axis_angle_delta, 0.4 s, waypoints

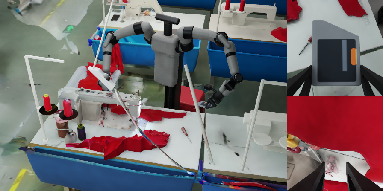R 452 -232 22, 46 25 -85, -64 76 -12, 31. L 226 457 193, 18 -52 -83, -98 -8 -16, 68. Camera 2014 1104 1600, -68 -44 -58, -54 84 0

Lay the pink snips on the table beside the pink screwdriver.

right position: 0.6 0.3 -0.6; rotation: -0.39 -0.84 -0.39 1.3; gripper: 3.2
left position: 0.0 0.0 0.0; rotation: -0.59 0.15 0.80 0.1; gripper: 2.7
